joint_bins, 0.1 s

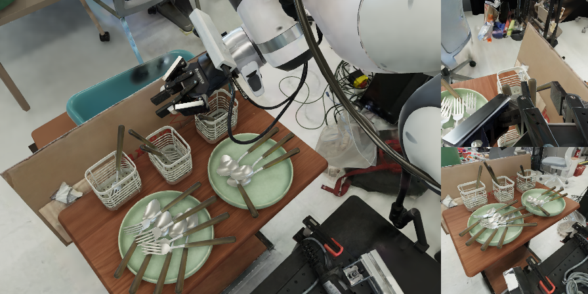R joints -14 29 -2 -102 72 108 51, 684 41 242, 28 86 -42, 96 -29 3, 31. Camera 236 252 822, 42 -35 -84, -64 -77 0

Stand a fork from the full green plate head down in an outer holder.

131 116 128 114 123 138 132 130
